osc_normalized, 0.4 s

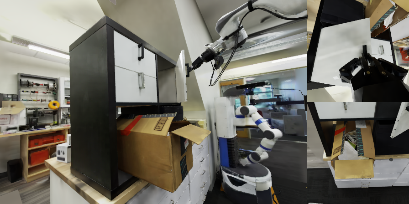R 602 -247 598, 81 25 -53, -30 95 0, 19. Camera 367 522 356, 57 -82 6, -82 -57 -5

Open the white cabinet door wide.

[-0.088, -0.097, 0.000, 0.007, -0.013, 0.069, 1.00]
